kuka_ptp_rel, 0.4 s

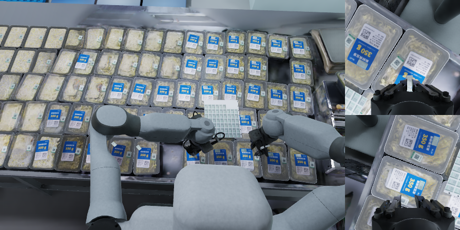R joints 74 46 -136 106 33 -7 -47, 416 -313 128, 0 0 -100, 93 38 0, 32. L joints 150 80 -97 -91 -6 20 67, 406 -46 89, 0 0 -100, -53 85 0, 12. Camera -43 35 1319, 47 2 -88, 5 -100 0

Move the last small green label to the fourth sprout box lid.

R: GRIP(32.3)
L: PTP_REL {A1 -0.34, A2 -2.15, A3 0.01, A4 -1.31, A5 0.19, A6 -0.15, A7 0.11}
L: GRIP(5.8)
